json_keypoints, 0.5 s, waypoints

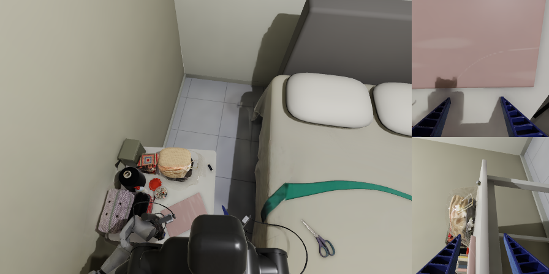R 277 -85 5, 92 39 -3, 4 -17 -98, 57. L 155 272 14, 9 -19 -98, -88 -47 1, 70. Camera 72 -5 1328, 46 3 -89, 3 -100 -2
{"right": {"points": [166.3, -131.2, 8.3, 275.3, -78.1, 42.8, 278.4, -91.1, -33.0]}, "left": {"points": [143.7, 295.3, 130.8, 115.5, 251.5, 13.8, 194.6, 293.5, 13.3]}}

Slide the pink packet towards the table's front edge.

{"right": {"points": [155.3, -124.1, 6.4, 262.5, -68.7, 42.2, 264.4, -75.9, -33.8]}, "left": {"points": [148.2, 292.3, 129.8, 120.7, 248.6, 12.8, 198.8, 289.9, 12.4]}}
